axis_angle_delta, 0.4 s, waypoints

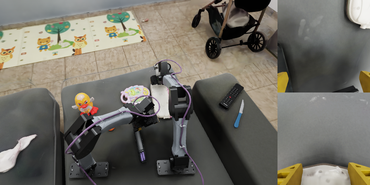R 566 -184 45, 56 9 -82, 17 -99 1, 55. L 217 -90 82, 6 -39 -92, 22 -89 40, 90. Camera -109 -17 935, 54 -3 -84, -3 -100 1

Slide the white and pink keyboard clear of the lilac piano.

right position: -8.6 -2.0 -1.4; rotation: -0.13 0.99 -0.01 12.7; gripper: 5.6
left position: 3.8 -2.3 0.0; rotation: -0.97 -0.06 -0.23 13.0; gripper: 9.0
